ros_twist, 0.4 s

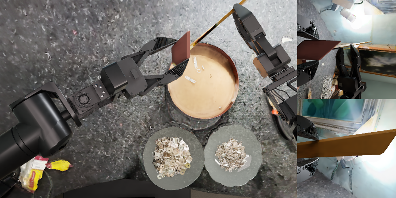R 534 -247 238, 86 49 -15, 1 -31 -95, 42. L 444 -119 211, 48 -86 -17, -87 -49 4, 46. Camera 306 6 873, 4 -8 -100, -1 -100 8

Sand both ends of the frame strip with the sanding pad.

right_twist: {linear: {x: -0.002, y: 0.002, z: -0.002}, angular: {x: 0.00, y: 0.01, z: 0.00}}
right_gripper: {position: 0.000}
left_twist: {linear: {x: -0.018, y: 0.011, z: -0.057}, angular: {x: -0.01, y: -0.02, z: 0.00}}
left_gripper: {position: 0.000}
